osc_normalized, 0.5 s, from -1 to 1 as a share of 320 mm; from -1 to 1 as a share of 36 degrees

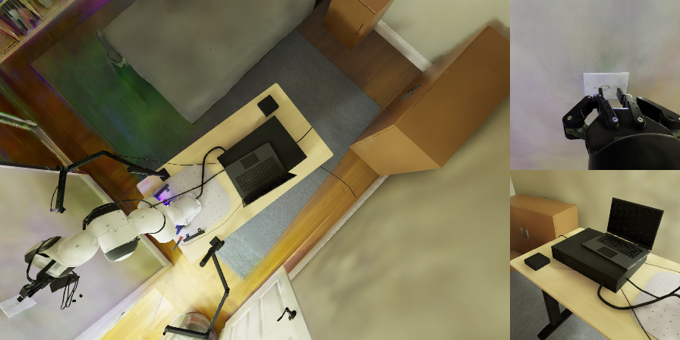R -62 -648 359, 15 -99 1, -1 1 100, 35. Camera 194 489 1452, -8 6 -99, 60 80 0

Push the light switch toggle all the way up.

[0.005, -0.037, 0.000, 0.000, 0.000, 0.000, 0.17]
